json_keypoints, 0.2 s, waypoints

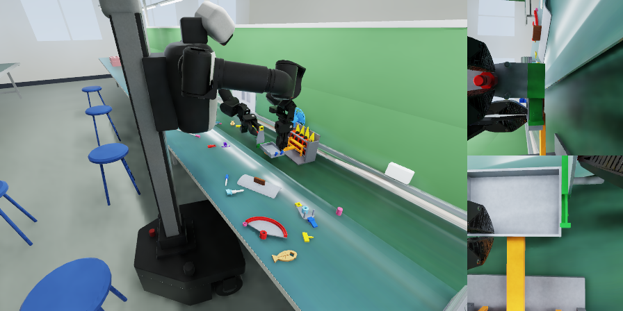R 451 -11 68, 0 1 -100, 99 13 0, 3. L 362 98 122, 13 -95 -27, 99 13 2, 20. Camera -78 -940 647, 23 83 -51, 96 -27 0
{"right": {"points": [451.1, -11.7, 188.4, 439.9, -12.5, 68.4, 462.7, -9.6, 68.4]}, "left": {"points": [346.5, 212.1, 154.0, 381.8, 100.1, 122.4, 342.4, 95.0, 121.5]}}

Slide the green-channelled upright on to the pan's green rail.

{"right": {"points": [451.3, -11.5, 188.4, 441.5, -12.1, 68.3, 461.4, -9.6, 68.4]}, "left": {"points": [348.8, 211.4, 153.8, 377.9, 98.6, 122.2, 351.3, 95.1, 121.6]}}
